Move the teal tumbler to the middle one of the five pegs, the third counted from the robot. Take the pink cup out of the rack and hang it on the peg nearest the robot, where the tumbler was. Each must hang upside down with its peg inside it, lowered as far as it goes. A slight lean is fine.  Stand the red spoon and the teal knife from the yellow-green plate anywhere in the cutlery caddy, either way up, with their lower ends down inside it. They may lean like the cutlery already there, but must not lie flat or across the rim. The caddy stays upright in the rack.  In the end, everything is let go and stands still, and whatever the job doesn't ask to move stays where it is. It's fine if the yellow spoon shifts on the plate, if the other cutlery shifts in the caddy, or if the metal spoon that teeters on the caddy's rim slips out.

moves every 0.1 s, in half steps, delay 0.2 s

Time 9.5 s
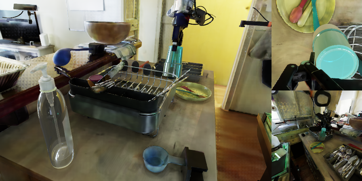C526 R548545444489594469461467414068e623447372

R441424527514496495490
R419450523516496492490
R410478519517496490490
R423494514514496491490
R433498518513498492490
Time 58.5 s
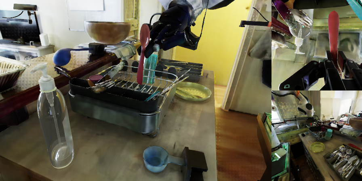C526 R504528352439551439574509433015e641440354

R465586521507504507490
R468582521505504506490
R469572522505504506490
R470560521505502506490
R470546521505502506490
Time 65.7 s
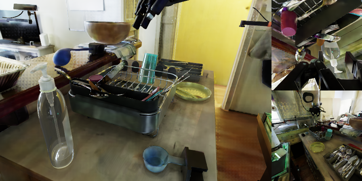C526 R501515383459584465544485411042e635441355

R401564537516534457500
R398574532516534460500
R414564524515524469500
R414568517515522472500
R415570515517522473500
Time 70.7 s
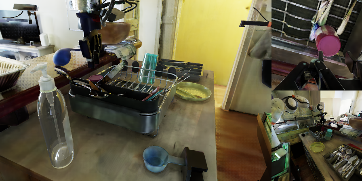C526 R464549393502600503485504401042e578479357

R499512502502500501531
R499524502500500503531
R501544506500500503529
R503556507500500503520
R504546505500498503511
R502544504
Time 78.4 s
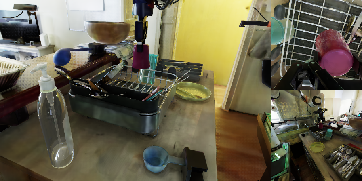C526 R507538408501600495480495402057e612448358

R564490544507490510490
R565490550509490509490
R567492551509490509490
R572496557509492509490
R557496551509492509490
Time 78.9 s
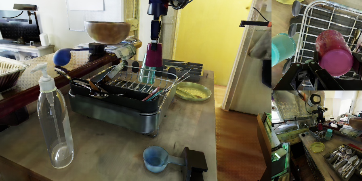C526 R521538414500600493481493402057e621444359

R559498555509492509490
R560500561509490509490
R564504566509490509490
R551502559509490509490
R543502556509492509490
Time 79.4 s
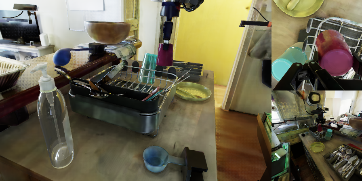C526 R533539422499600491481491402057e628442360

R534502549510492507490
R528500547510492507490
R523500544510492507490
R518498543510492507490
R514496539510492507490
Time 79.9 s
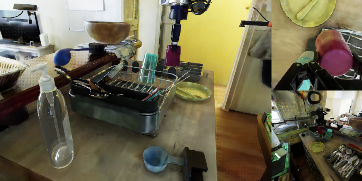C526 R542541428498600490481490402057e632442360

R509494536510492507490
R507494535510492507490
R508494533510492507490
R507494535510492507490
R505492531510492507490
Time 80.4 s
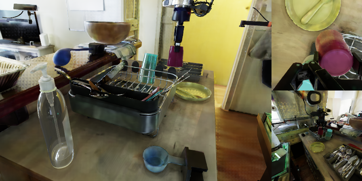C526 R546543432499599490481490402057e632442361

R500490527510492507490
R495490524510492507490
R492488521510492507490
R492488521510492507490
R492488521510492507490
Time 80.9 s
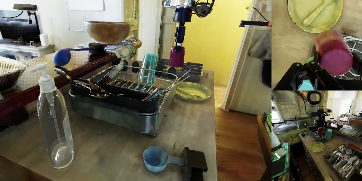C526 R548543433499599490481490402057e632442361

R494490518508494506490
R499494512506496505490
R503496507
hold
hold
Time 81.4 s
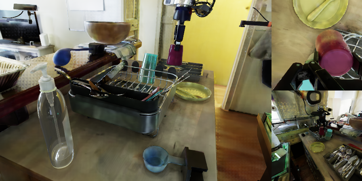C526 R546542436495600493484492402057e633442361

hold
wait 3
R497512500
R494524501502500501490
R494546498
R494564495
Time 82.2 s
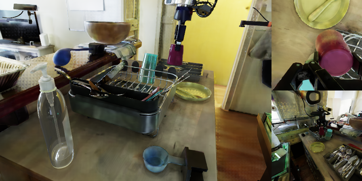C526 R547542436495600494485493401057e634441361

R493576493496502502490
R490582493492502504490
R489562495489502505490
R487554498488502506490
R487548498485502507490
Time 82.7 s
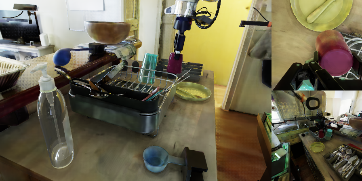C526 R547553434494600494485493401057e632442361

R487546498485502507490
R487536501488500506490
R489534502489500505490
R489530502489502505490
R489530502489502505490
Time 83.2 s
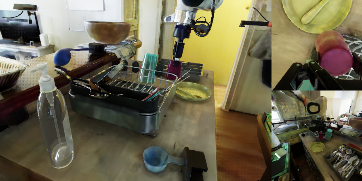C526 R547559433491599488485487402057e628443363

R489530502489502505490
R489530502490502503490
R490532503490500503490
R490528503490500503490
R491522506493500503490
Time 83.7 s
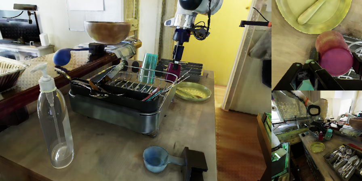C526 R546563432489598484485482403057e626444364

R493518507494502501490
R493514507
R493514507
R493514507
R493512507
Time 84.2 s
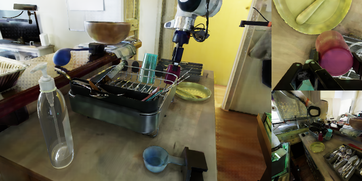C526 R546565432488598482486481403057e624445365

R494508505
R496502505
hold
R498500496
R499500494
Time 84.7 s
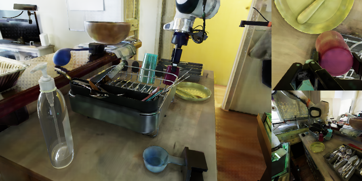C526 R545566433487597482485480403057e622445366

R499500494
R501500496
R501500496
R501500496
R501500496
R501500496
R501500496
R500500497500500500518
R500500497500498500518
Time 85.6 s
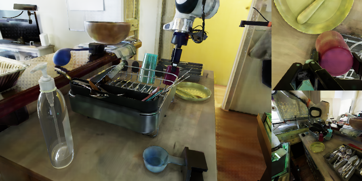C526 R545567433488597481485479403057e622446366

R500500497500498500518
R498498499500500500512
R497494500
R498492503
R498492503
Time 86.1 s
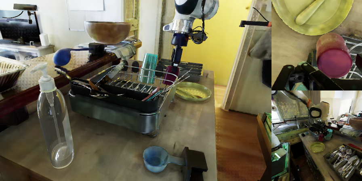C526 R545568432489597480486478403075e621446366

R498492503
R498492503
R500494503
R502496501
R501496498
R501496498
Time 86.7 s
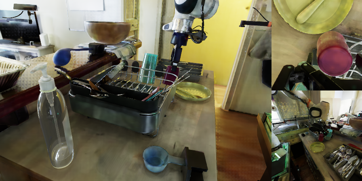C526 R545567433488597480486479403075e621446366

R502498497
R502498497
hold
R505480504
R507460507
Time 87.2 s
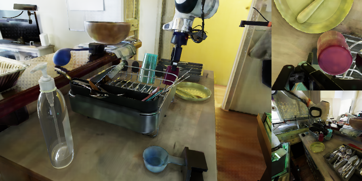C526 R545566433488597481486479403075e622446366

R512424518
R516394529
R522376538
R524370542
R521408532
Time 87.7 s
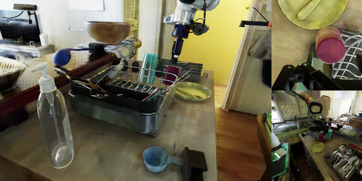C526 R545559434486597480485478404075e625444365

R516450522504500495500
R512488514503500492500
R510508510503498492500
R510512510504498491500
R509512511503498492500
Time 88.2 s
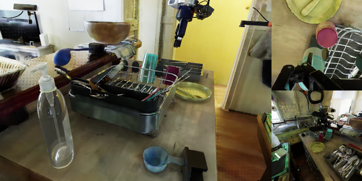C526 R547541438484597479486477404075e632442364

R506510509503500492500
R501508508
R498504506
R496500505
R496498505
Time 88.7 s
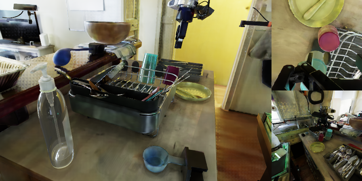C526 R548543439488597481485479403075e631443364

R498496503
hold
hold
hold
hold
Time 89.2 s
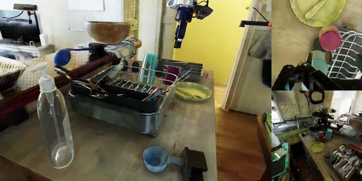C526 R548542440488597481485479403075e630443364

hold
hold
hold
hold
hold
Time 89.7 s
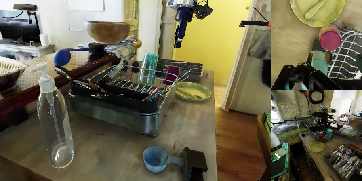C526 R548542440488597481485479403075e630443364

hold
hold
hold
hold
hold
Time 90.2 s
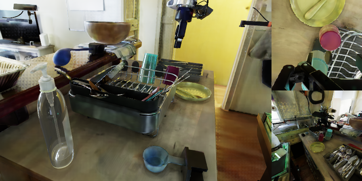C526 R548542440488597481485479403075e630443364

hold
hold
hold
hold
hold
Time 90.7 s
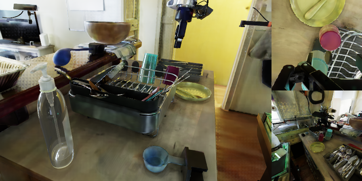C526 R548542440488597481485479403075e630443364

done
